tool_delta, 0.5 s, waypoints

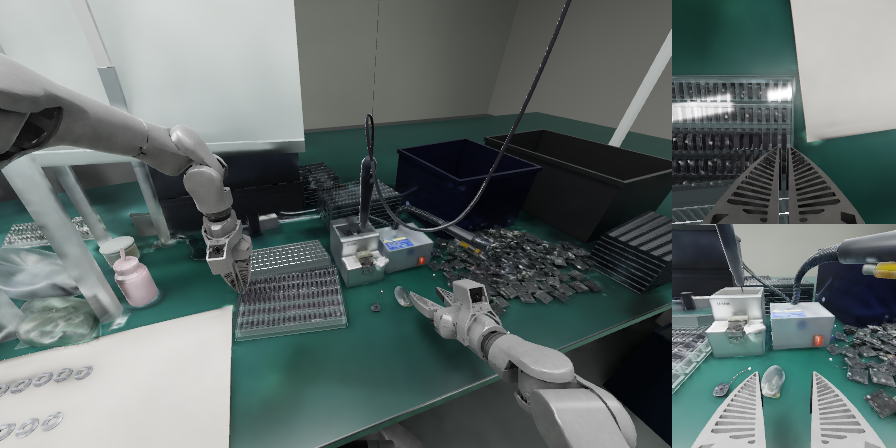R 240 556 504, -19 43 88, 98 0 21, 66. L -263 551 530, 0 100 6, -99 1 -15, 8. Base. Camera 640, 0 55 84, 100 0 0

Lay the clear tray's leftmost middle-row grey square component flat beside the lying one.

R498509475504492497502 L504500511500500500501 B500500500
